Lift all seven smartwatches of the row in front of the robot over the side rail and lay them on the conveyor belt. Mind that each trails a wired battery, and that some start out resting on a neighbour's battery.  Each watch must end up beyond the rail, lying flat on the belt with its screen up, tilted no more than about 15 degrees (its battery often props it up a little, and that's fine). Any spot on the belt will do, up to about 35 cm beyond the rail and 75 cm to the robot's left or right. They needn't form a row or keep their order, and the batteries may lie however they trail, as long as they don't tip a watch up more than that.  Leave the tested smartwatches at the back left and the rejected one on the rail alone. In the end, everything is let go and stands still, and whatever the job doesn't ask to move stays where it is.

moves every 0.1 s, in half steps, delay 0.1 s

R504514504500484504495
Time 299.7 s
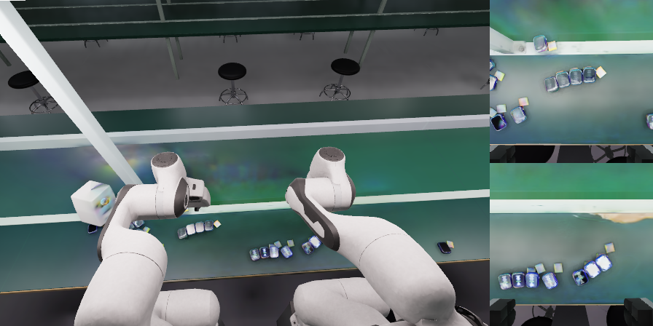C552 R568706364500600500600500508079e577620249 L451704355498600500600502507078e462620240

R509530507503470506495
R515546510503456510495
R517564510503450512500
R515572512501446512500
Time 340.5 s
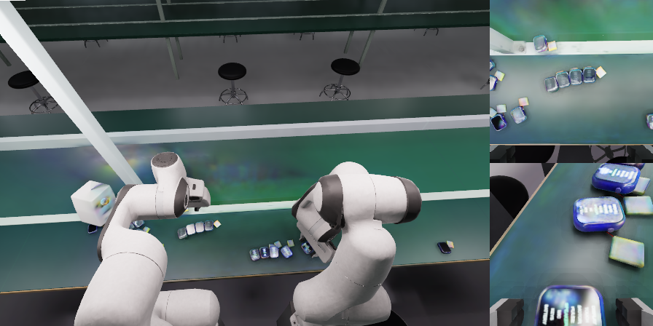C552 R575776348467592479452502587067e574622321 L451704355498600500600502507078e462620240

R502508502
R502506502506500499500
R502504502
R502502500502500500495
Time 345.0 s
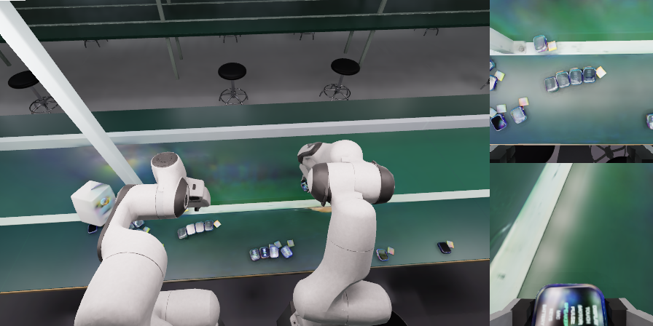C552 R583768426463592490465496594050e578642345 L451704355498600500600502507078e462620240

R507512529491502495500
R508512521493502495500
R507510513494500497500
R509508507494500497500
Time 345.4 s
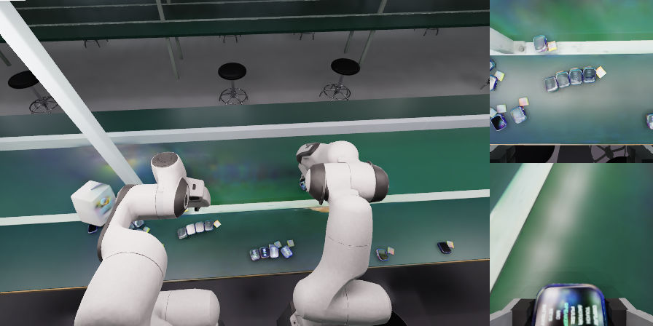C552 R583773430463592489466497594050e579647349 L451704355498600500600502507078e462620240

R509506507494500497500
R509498505495500494500
R509496505495500494500
R507498505495500494500
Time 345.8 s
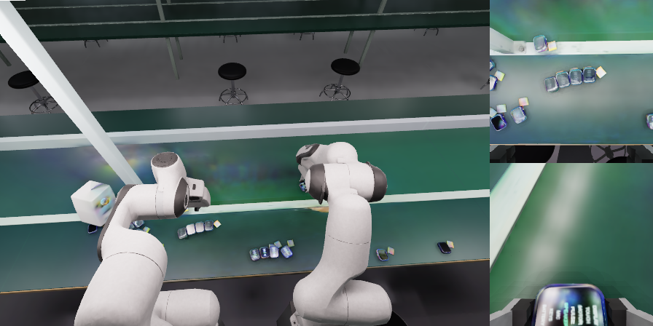C552 R583776430463592489466498594050e579650351 L451704355498600500600502507078e462620240

R508496503495500494500
R508500503495500494500
R508500503495500494500
R508502503495500494500
R508502503495500494500
R508502503495500494500
R508502503495500494500
R508502503495500494500
R508502503495500494500
R508502503495500494500
R508502503495500494500
R508502503495500494500
R504498502495500494500
R500494500495500494500
R500490500495500494520
R500486500495500494520
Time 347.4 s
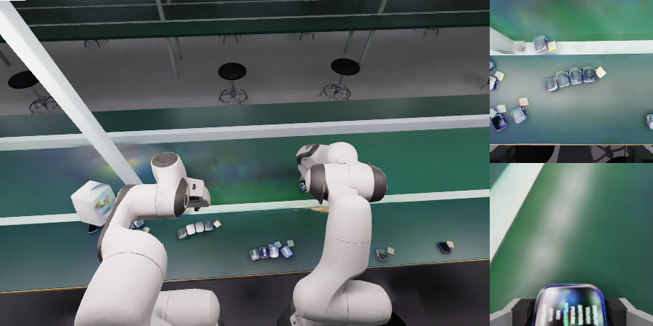C552 R583777430462592489466498594052e579650351 L451704355498600500600502507078e462620240

R502472498495500494514
R504456498495500492500
R500438478495500492500
R495422456495498492500
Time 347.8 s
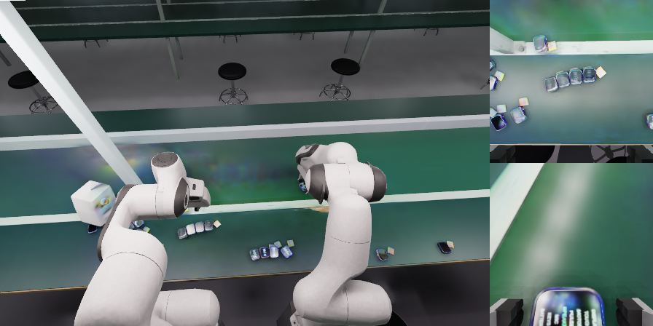C552 R582777431462592489466498594068e579650351 L451704355498600500600502507078e462620240

R486424427495498492500
R479432402493496493500
R476444386493496493500
R475456380495494490500
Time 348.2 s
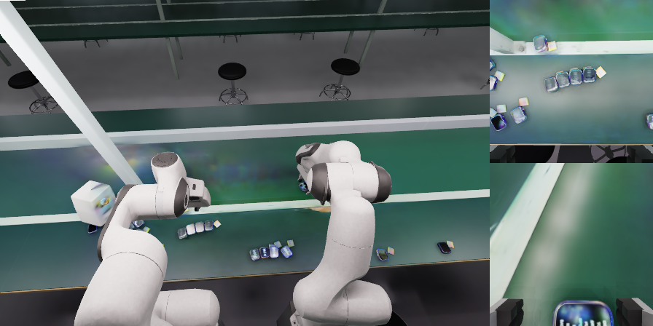C552 R581771425462591488466498594068e579644347 L451704355498600500600502507078e462620240

R475464380499494490500
R475468382499492490500
R475468382501492492500
R473466384501492492500
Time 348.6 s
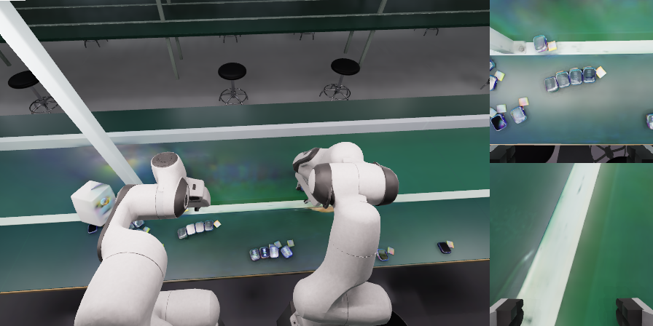C552 R577771411463592485464500593068e578637340 L451704355498600500600502507078e462620240

R474464386501492494500
R474464388501494494500
R472464390501494494500
R472466390504494496500
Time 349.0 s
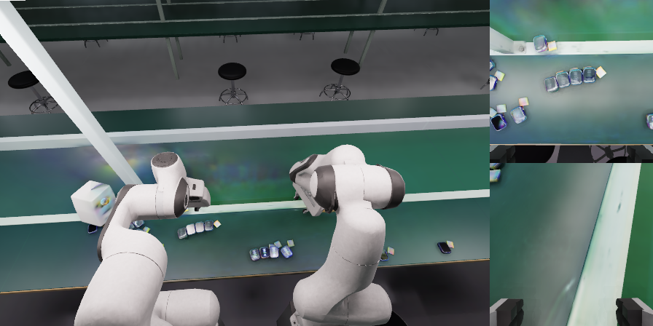C552 R573770398465592483461502592068e576631334 L451704355498600500600502507078e462620240

R470468391504494496500
R470468391504496498500
R470468391504496498500
R470468391504496498500
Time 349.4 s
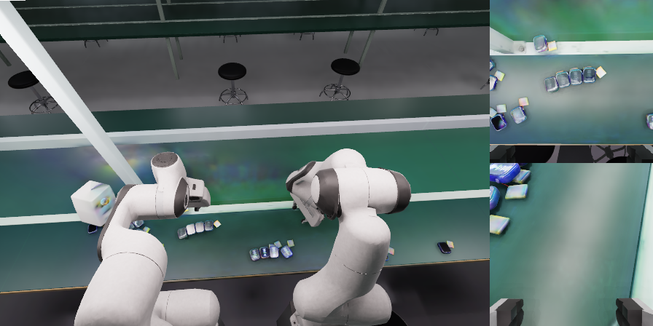C552 R569770384466592482459503591068e575627328 L451704355498600500600502507078e462620240

R472468392504496496500
R472468392504496496500
R470470393504494496500
R471470395504494498500
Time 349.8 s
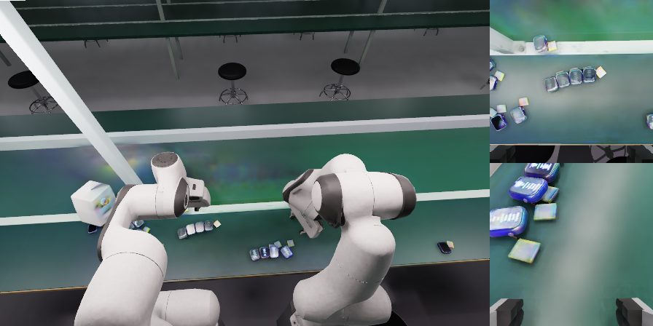C552 R565770371467592481457503590068e574623322 L451704355498600500600502507078e462620240

R479472420506496497500
R482472427506496497500
R485472433506496497500
R485474435504496498500
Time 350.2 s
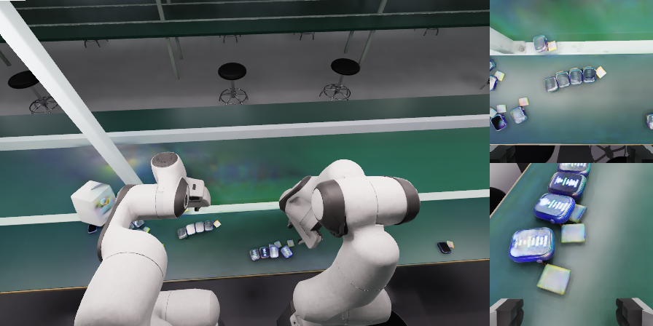C552 R562769360468592480456503589068e572620317 L451704355498600500600502507078e462620240

R488476447
R489476453504498498500
R489476457506498497500
R492476461506498497500
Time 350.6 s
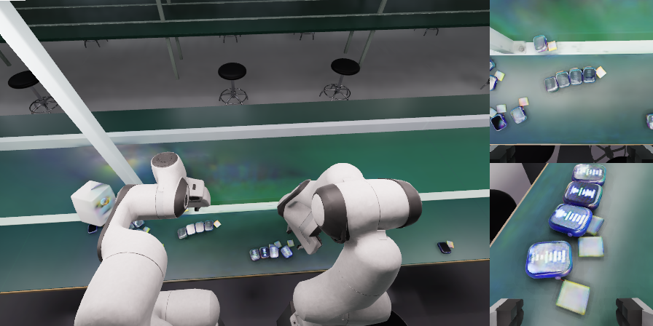C552 R560769354468592479455504589068e571619314 L451704355498600500600502507078e462620240

R492478461506496497500
R492478465506496497500
R492478465506498497500
R492478465
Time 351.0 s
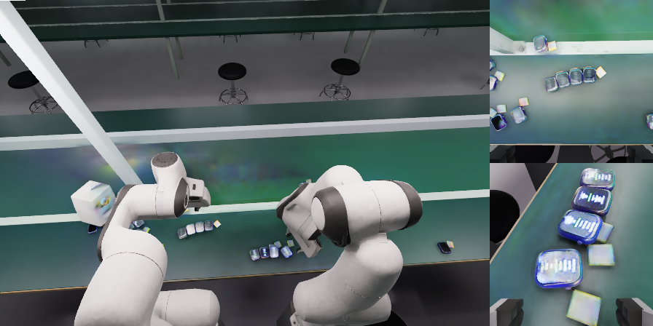C552 R559769351468593480454504589068e570618312 L451704355498600500600502507078e462620240

R493478469
R495478474
R498478480
R498478484
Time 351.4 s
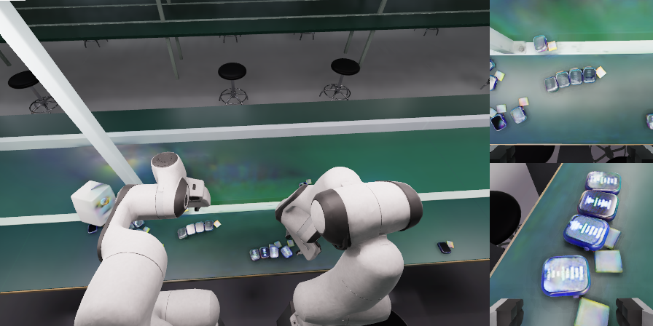C552 R558769348468593480454504589068e570618311 L451704355498600500600502507078e462620240

R499478486
R499480488
R499482494
R500486500
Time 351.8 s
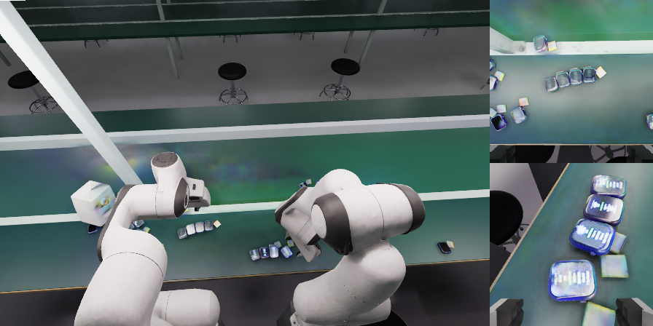C552 R558768346469593480453503588068e569617308 L451704355498600500600502507078e462620240

R502492504
R503498506
R500502504
R500504502
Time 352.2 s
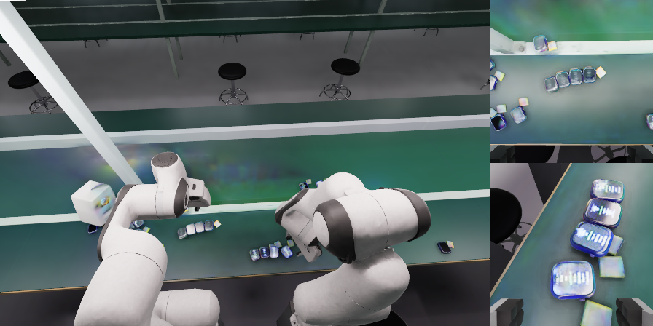C552 R558765346469594482453501588068e569616304 L451704355498600500600502507078e462620240

R498506502
R498506502
R498506502
R498506502
R498506502
R498506502
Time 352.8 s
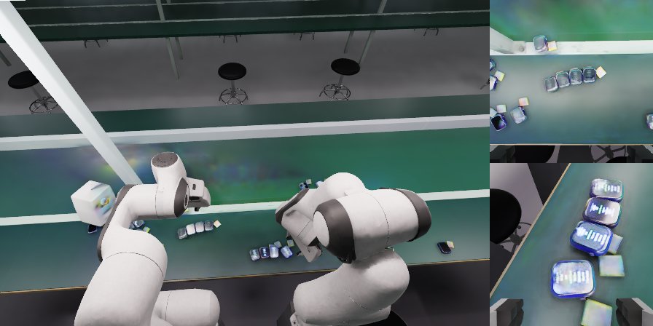C552 R558765346469594483454501589068e570616304 L451704355498600500600502507078e462620240

R498506502
R498506502
R498504502
R498504504
R498502504
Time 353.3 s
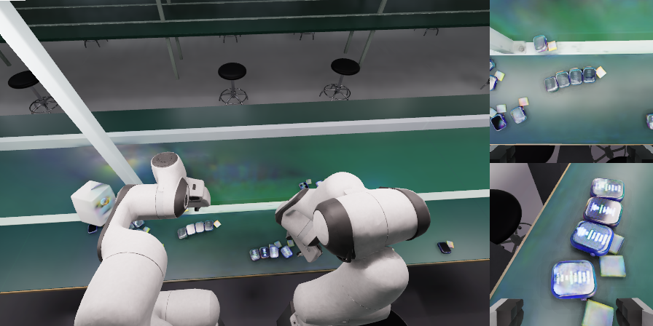C552 R558766346469593482454502589068e570616305 L451704355498600500600502507078e462620240

hold
hold
hold
hold
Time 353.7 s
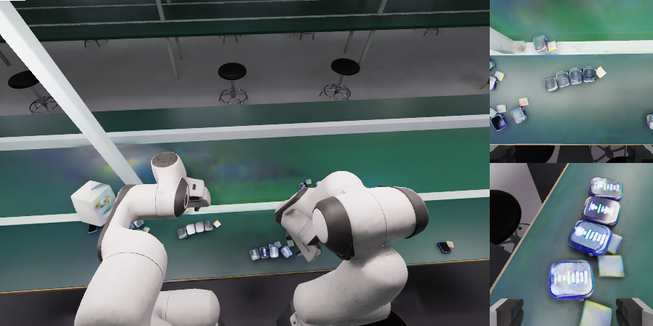C552 R558766347469593482454502589068e569616306 L451704355498600500600502507078e462620240

hold
R489510493500496500500
R479520490500492502500
R472532487500490504500
R473538489502490504500
R479538492504492504500
R487536495504494502500
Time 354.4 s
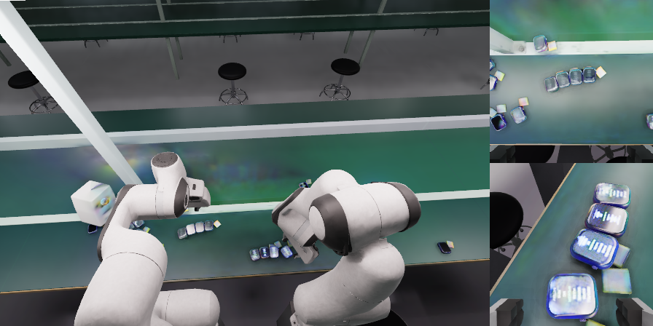C552 R554769345468592479451502587068e568617310 L451704355498600500600502507078e462620240

R492532499504496500500
R494528501
R496524500506498499500
R496522500506498499500
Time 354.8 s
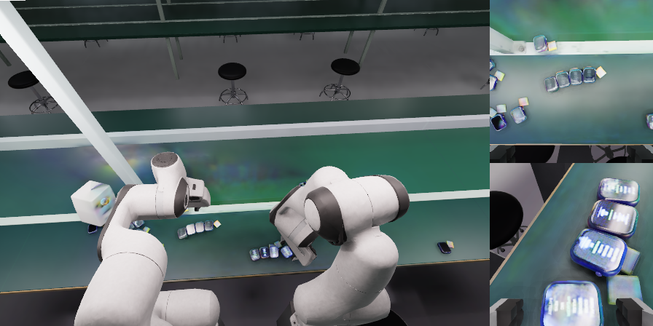C552 R553773344467592478450503586068e567620316 L451704355498600500600502507078e462620240

R496522498506498499500
R498518500506498499500
R498514500506498497500
R500510502506498497500
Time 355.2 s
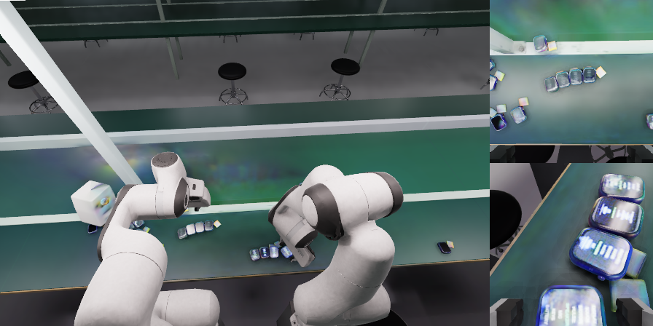C552 R552776343467592478449502586068e566622319 L451704355498600500600502507078e462620240

R502506502506498497500
R502504502506498499500
R502504502506498499500
R502504502504498500495
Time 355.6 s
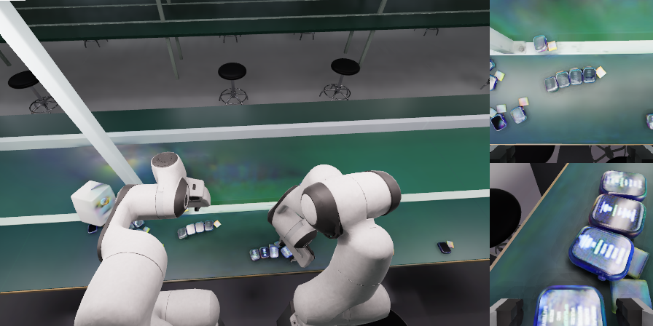C552 R552776343467592479449502586068e566622320 L451704355498600500600502507078e462620240

R502502502502500500495
R502502502502500500491
R502500502502500500491
R502500502500500500495
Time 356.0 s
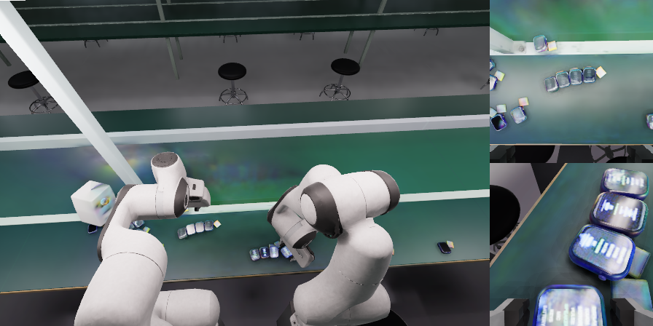C552 R552777343468593480448501586054e566622321 L451704355498600500600502507078e462620240

R500500500500500500491
R500500500500500500491
R500500500500500500495
R502500500500502500495
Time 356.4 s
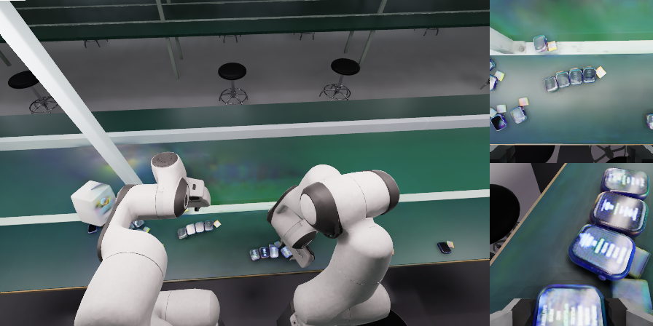C552 R552777343468593480448500586049e566622321 L451704355498600500600502507078e462620240

R502500500500502500495
R502500500500502500506
hold
hold
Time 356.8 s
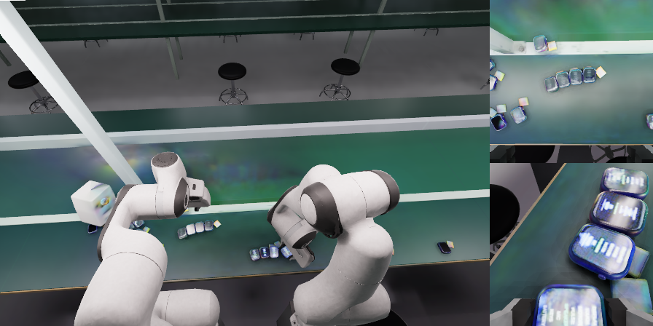C552 R552777344468593481449500586049e566622321 L451704355498600500600502507078e462620240

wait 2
R502488500
R502476500
R507454507
R510432515500502500500
R512422537500506502500
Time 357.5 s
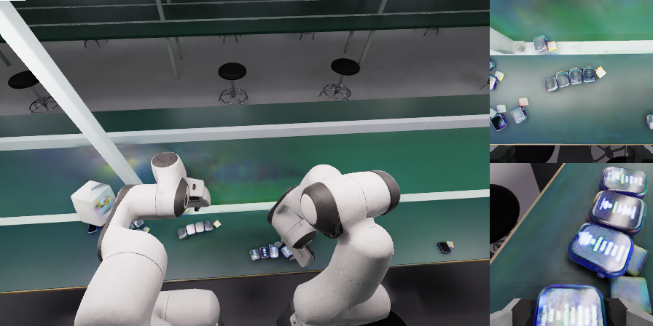C552 R552776344469593480449501586050e566622320 L451704355498600500600502507078e462620240

R514418553500508502500
R515434567500508502500
R512450577498508502500
R511468583498506502500
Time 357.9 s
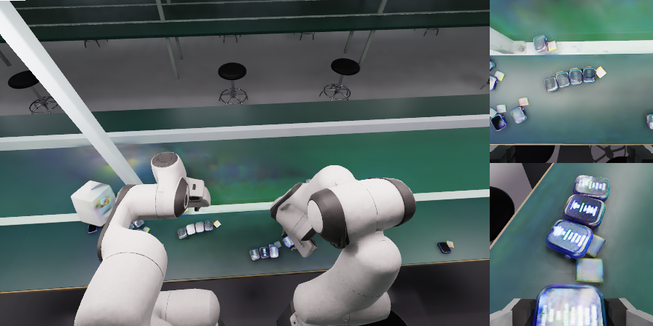C552 R554768354468593483451499587050e568619313 L451704355498600500600502507078e462620240

R511480585496506500500
R513488587494506501500
R513498587492506499500
R516502589492504499500
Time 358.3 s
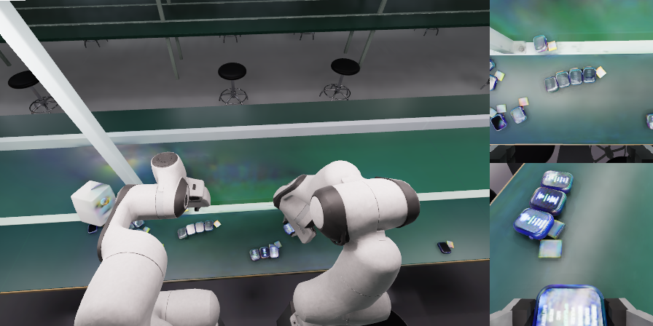C552 R555765367466593486455497589050e570619315 L451704355498600500600502507078e462620240

R518504591492504499500
R518504591492504499500
R518502591492506499500
R518500591492506499500
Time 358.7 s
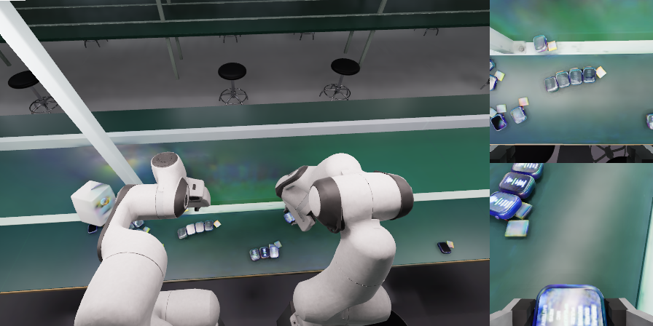C552 R557765381465593487457497590050e572623322 L451704355498600500600502507078e462620240

R518500593492506499500
R518498593492504497500
R518498593492504497500
R516496593492504497500
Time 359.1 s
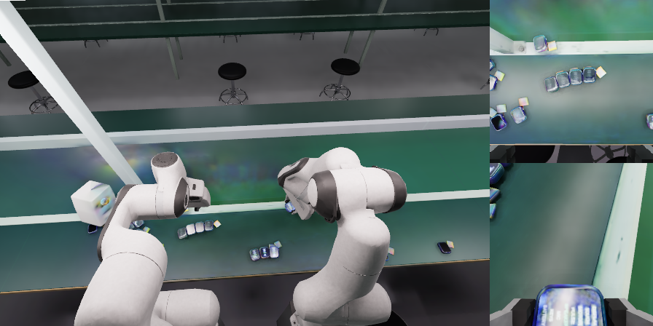C552 R560766395464593488460496592050e573627329 L451704355498600500600502507078e462620240

R514496593492504497500
R514496593492504497500
R514496595491504495500
R512498595491504495500
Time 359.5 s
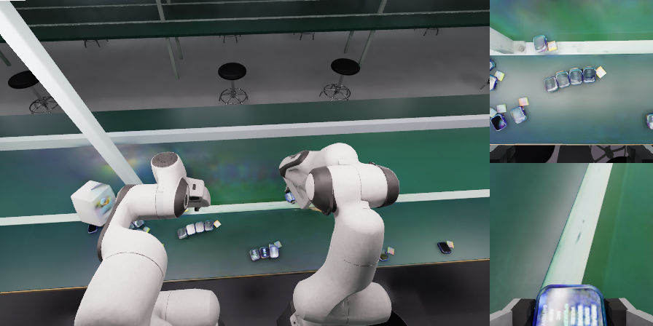C552 R561766409463592489463496593050e574632336 L451704355498600500600502507078e462620240

R512498593491504495500
R509498567491502495500
R508508555491502495500
R507516546491502493500
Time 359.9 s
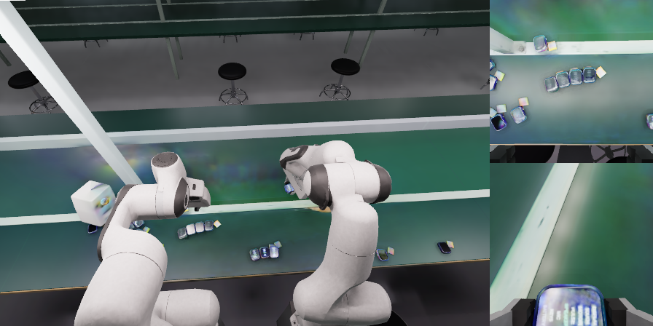C552 R561767422462592490465496594050e574639342 L451704355498600500600502507078e462620240

R504518542493502493500
R505512530493502493500
R504512520493500493500
R503510512493500493500
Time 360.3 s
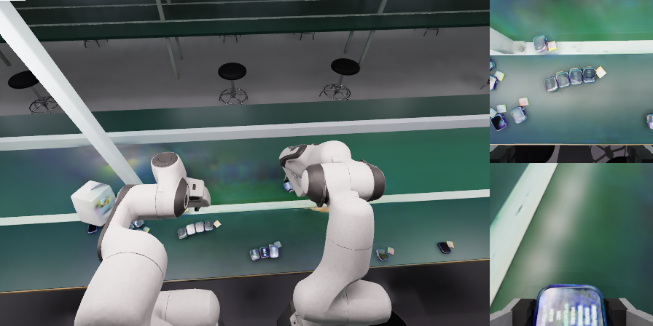C552 R561772428462592490467496594050e574644347 L451704355498600500600502507078e462620240

R505508508493498493500
R505506508493498493500
R505498506495498492500
R505498506495498492500
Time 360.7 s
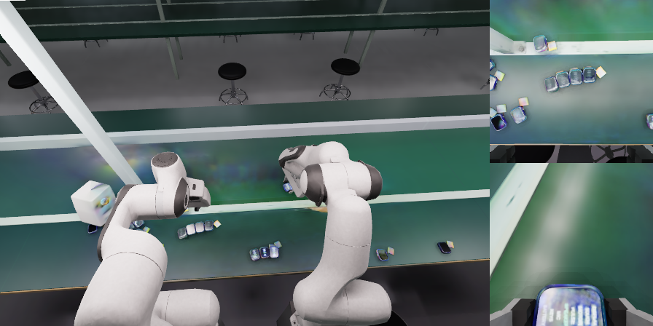C552 R561775429462592489467497594050e574647349 L451704355498600500600502507078e462620240

R504498504495498492500
R504494504495498492500
R504496502495498492500
R504500502495498492500
R504500502495498492500
R504502502495498492500
R504502502495498492500
R504502502495498492500
R504502502495498492500
R504502502495498492500
R504502502495498492500
R504502502495498492500
R504502502495498492500
R504502502495498492500
R502498500495498492500
R500494500495498492500
R500490500495498492520
R500486500495498492520
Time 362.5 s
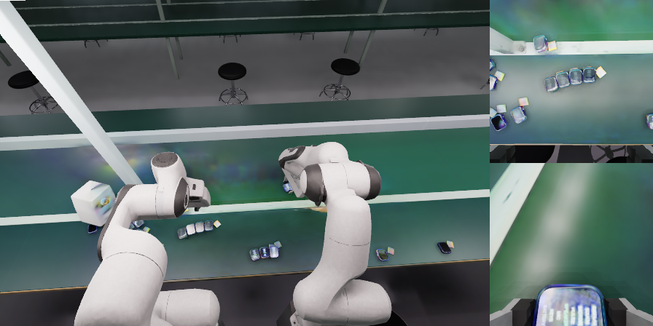C552 R561776429461592489467497594052e574648349 L451704355498600500600502507078e462620240

R500472498495498492515
R502456496495498492500
R497438474495502492500
R493424450495504492500
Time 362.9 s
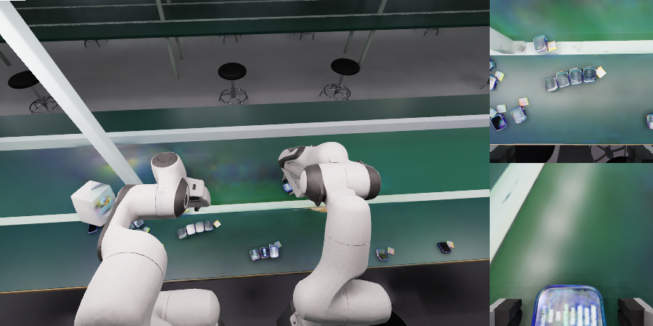C552 R561776429462592489467497594070e574647349 L451704355498600500600502507078e462620240

R487426419495506492500
R485432393495508492500
R483444377495510492500
R482454371495510492500
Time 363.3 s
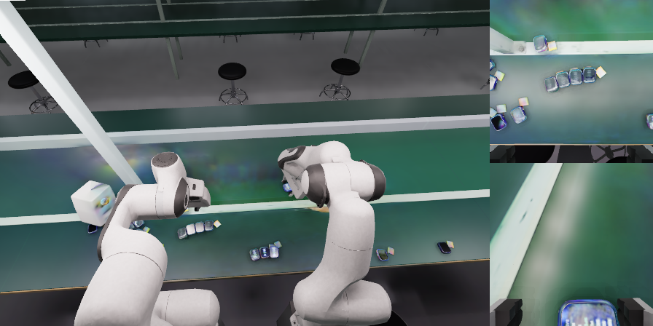C552 R559772423462592489469499595069e574642345 L451704355498600500600502507078e462620240

R482460371497512494500
R483464375497512494500
R483464377499512494500
R483464379499510494500
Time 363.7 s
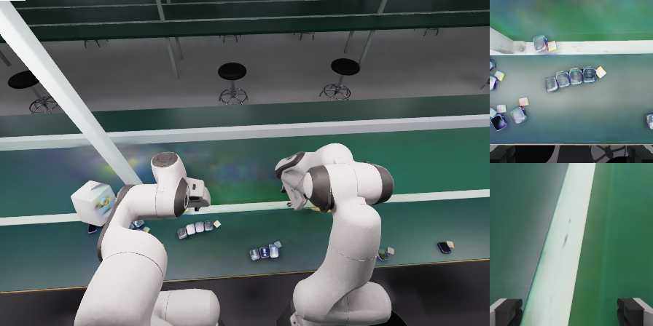C552 R556771407463592489474501596069e573634338 L451704355498600500600502507078e462620240

R483462379500510496500
R483462381500510496500
R485462381502508496500
R485464381502508496500
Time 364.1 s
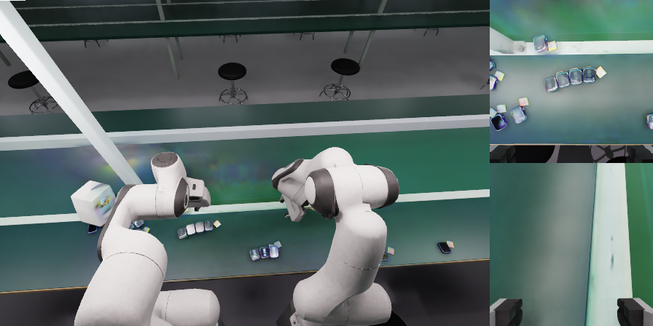C552 R553771393463592490480502598069e572629331 L451704355498600500600502507078e462620240

R487466381502506496500
R487466383502506496500
R488466385502506496500
R488468387504506496500
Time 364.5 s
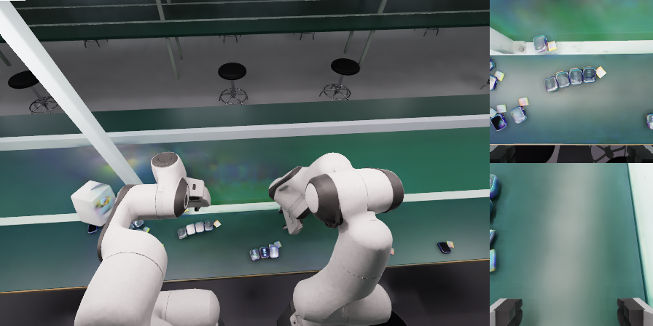C552 R550770378463593491484503599069e570625325 L451704355498600500600502507078e462620240

R488468387504506496500
R490468388504506496500
R495470416
R496470424504502496500
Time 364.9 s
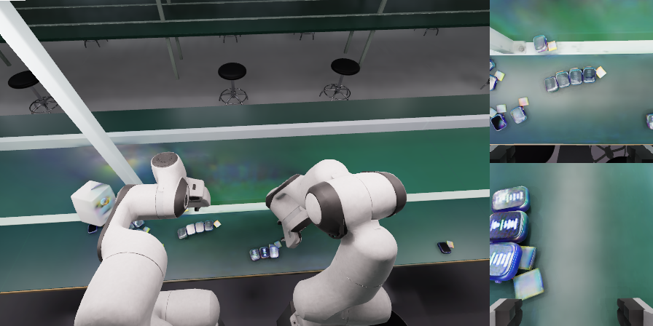C552 R547770363463593492489504599069e568621319 L451704355498600500600502507078e462620240

R495470434
R493472436504502498500
R494474444
R495474452
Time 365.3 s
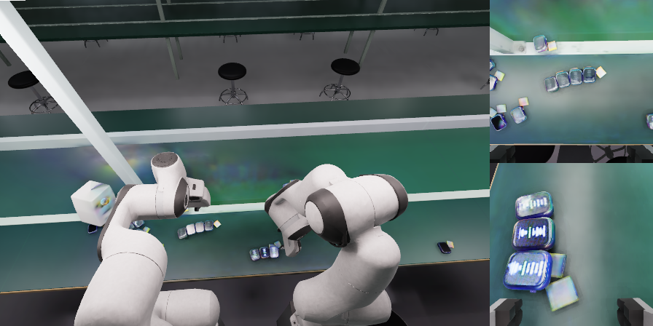C552 R546769355463593493492504600069e567619315 L451704355498600500600502507078e462620240

R498476458504500498500
R498476462506502497500
R498476464
R498476466
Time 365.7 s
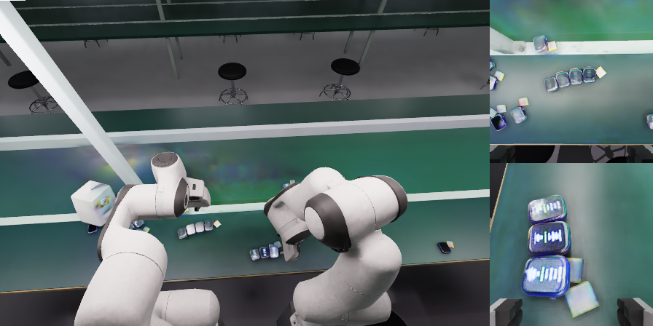C552 R545769350463593493494505600069e566619312 L451704355498600500600502507078e462620240

R499476468
R499476470
R499476474
R500476478
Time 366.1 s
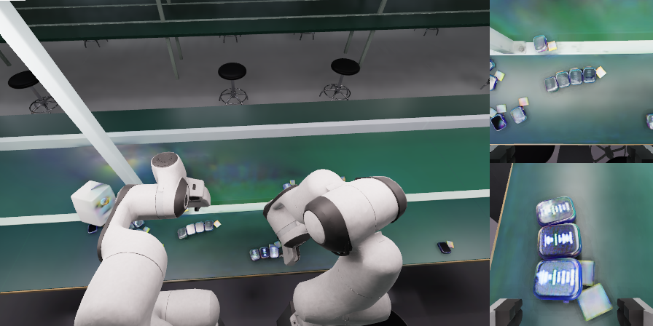C552 R544769347464593494494505600069e565618311 L451704355498600500600502507078e462620240

R500476484
R503478488
R503478488
R503478488
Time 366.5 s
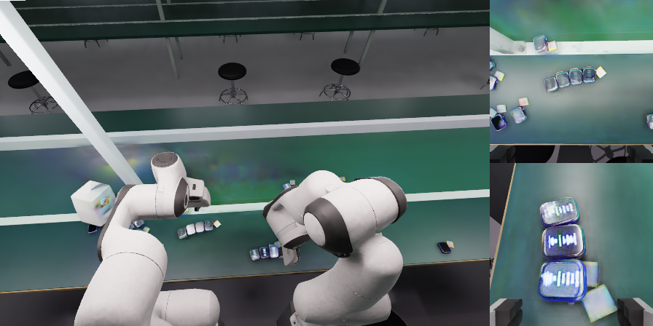C552 R544769346464593494494505600069e565618310 L451704355498600500600502507078e462620240

R501478492
R502480498
R500482504
R501488506
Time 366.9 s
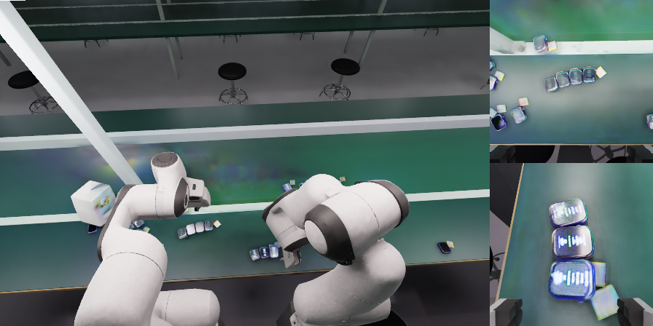C552 R544767344465594495492503600069e564617306 L451704355498600500600502507078e462620240

R499496506
R496502502
R496506500
R496506500
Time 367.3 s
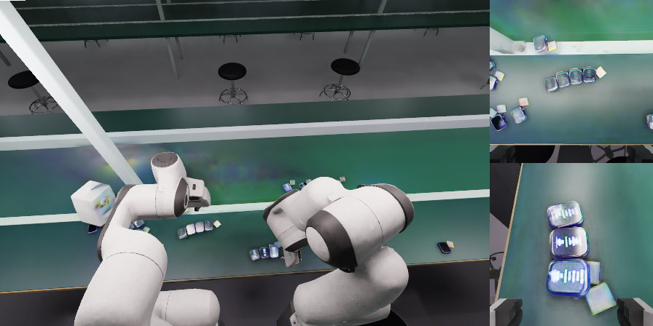C552 R545765345465594496493501600069e564616303 L451704355498600500600502507078e462620240

R496506500
R498506502
R498506502
R498506502
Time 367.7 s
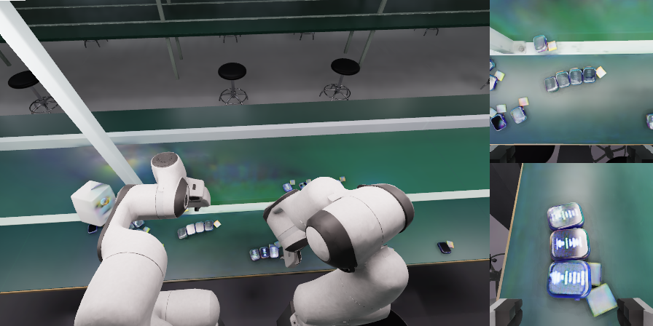C552 R545765344464593496493502600069e564616303 L451704355498600500600502507078e462620240

R498506502
R498506502
R498506502
R498506502
R498504502
R498504504
R500502504
hold
